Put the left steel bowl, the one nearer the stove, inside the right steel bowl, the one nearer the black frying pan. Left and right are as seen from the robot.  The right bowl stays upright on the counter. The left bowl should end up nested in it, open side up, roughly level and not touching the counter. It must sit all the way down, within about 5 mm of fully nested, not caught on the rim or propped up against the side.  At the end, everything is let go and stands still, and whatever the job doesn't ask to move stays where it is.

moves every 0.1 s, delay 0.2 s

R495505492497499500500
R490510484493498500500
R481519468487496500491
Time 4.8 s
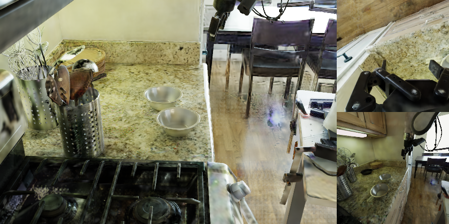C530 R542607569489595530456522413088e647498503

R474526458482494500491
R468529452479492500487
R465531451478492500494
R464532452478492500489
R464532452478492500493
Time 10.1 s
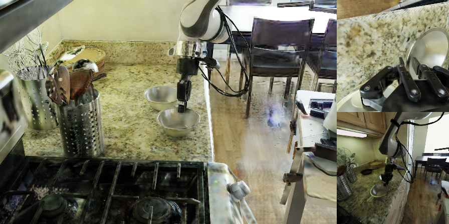C530 R510650506489590457478456413019e602512514

R501500501500500500492
R501500501500500500492
R501500501500500500492
hold
R500487502
R500474504
R495455518
R492437530
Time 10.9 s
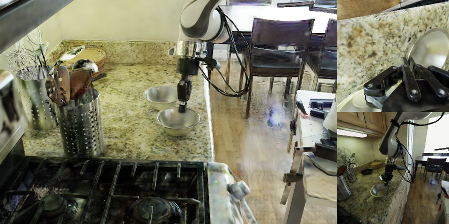C530 R510650506489590457477456413008e602512513

R487437549
R483444563
R480466573
R478486577499500497492
R479503565499499497492
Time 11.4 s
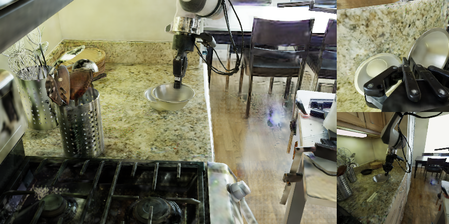C530 R506634519487590458479456413008e608508515

R480514551499497497492
R483517534499497497492
R485515523499497497492
R489508513499497497492
R493502508499497497492
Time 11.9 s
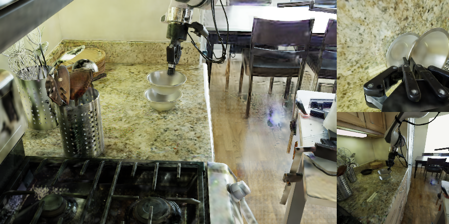C530 R500633543486590459476456413008e602513523

R496498505499497498492
R498496504499497498492
R500497504499497498493
R500497503499498498493
R500498503
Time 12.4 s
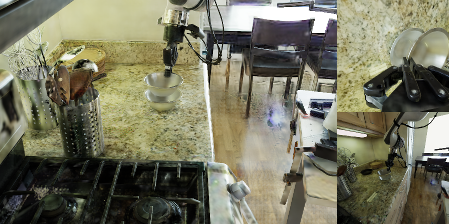C530 R498635545487590458477457413008e599516524

hold
hold
R499501498
R499500498
hold
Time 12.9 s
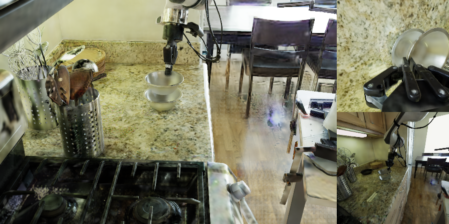C530 R498634546489590458478456413008e599517525

hold
hold
hold
R500508504
R500515508
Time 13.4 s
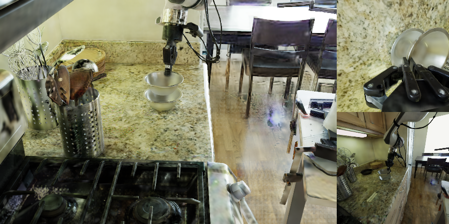C530 R498634546489590457478456413008e598517526

R500519510
R498518509
R496517507
R495515505
R495514504501498502493
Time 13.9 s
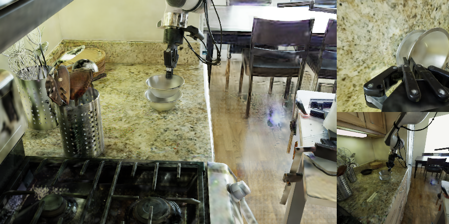C530 R499638548490590457476456414008e597518527

R495512504501498502493
R495512504501498503493
R495512504501498503493
R496510504501499503493
R496509503501499503493
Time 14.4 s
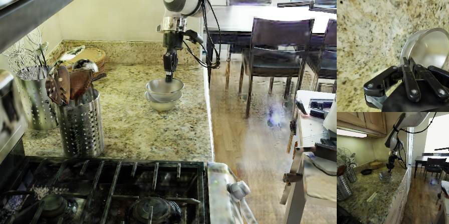C530 R499642548491590456476456414008e595521528

R495508503501499503493
R495506502501499503493
R495504502501499503493
R495504502501499503493
R496503503501499503493
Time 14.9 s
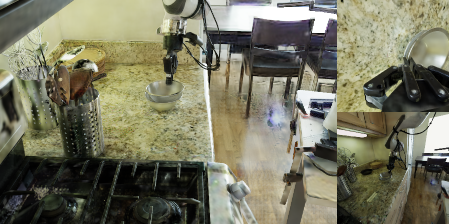C530 R499644549492590456476456414008e594522529

R496503503501499503493
R496503502501499503493
R497502500
R498501499
hold
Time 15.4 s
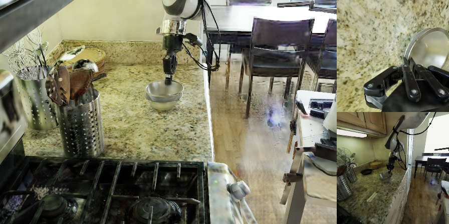C530 R498645550491590457477456413008e594522529

hold
hold
hold
hold
hold
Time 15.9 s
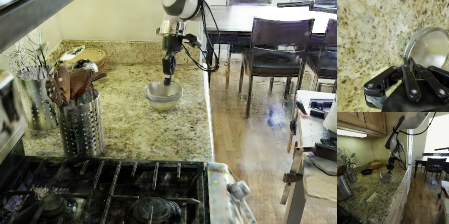C530 R497645549489590457478456413008e594522529

R502500500
R502500500
R502500500
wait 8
R501498499500500500514
R501498499500500500505
R501498499500500500509
R501498499
R500498500500500500513
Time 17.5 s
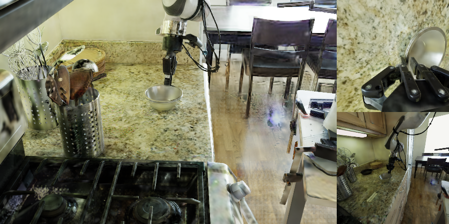C530 R498646549489590457478456413015e594522529

R500498500500500500510
R500485501500500500528
R500473501500500500521
R502452504500500499540
R505437506500500498536
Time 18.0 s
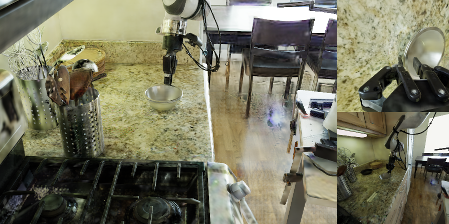C530 R497644549489590457478456413033e595521529

R507437509500501498540
R507443511500501497532
R507465510500501496523
R505484508501500495514
R503498506501500495505
